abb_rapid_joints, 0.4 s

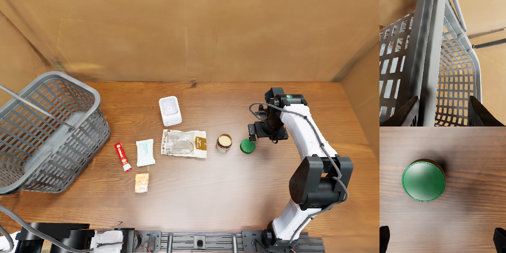R joints -1 111 95 -76 -1 -4, 367 -253 120, -1 0 -100, 2 -100 0, 92. L joints 92 93 86 -41 62 -28, 140 639 309, 88 33 -35, 42 -16 89, 40. Camera 31 38 858, 47 1 -88, 0 -100 -1
T_ROB_R: MoveAbsJ [-0.8,111.4,94.9,-75.6,-0.7,-3.7], vmax, fine, tool0;
T_ROB_R: g_MoveTo 92.1;
T_ROB_L: MoveAbsJ [91.8,92.6,85.5,-41.2,62.5,-27.7], vmax, fine, tool0;
T_ROB_L: g_MoveTo 40.5;

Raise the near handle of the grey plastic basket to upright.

T_ROB_R: g_MoveTo 91.8;
T_ROB_L: MoveAbsJ [88.2,91.7,97.7,-47.0,62.4,-33.4], vmax, fine, tool0;
T_ROB_L: g_MoveTo 39.9;
